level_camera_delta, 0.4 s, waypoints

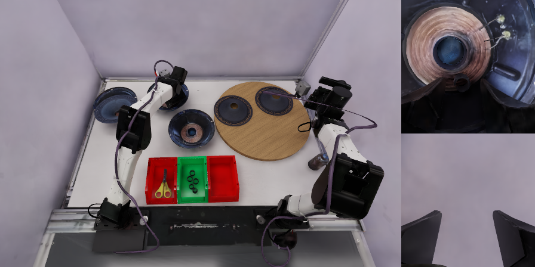R 520 584 541, 37 23 90, 12 -97 20, 70. L -131 798 670, -24 79 57, 83 -13 54, 45. Camera 856, 0 86 51, 100 0 0

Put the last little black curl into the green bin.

R500499500500499500501 L500502499499500500462
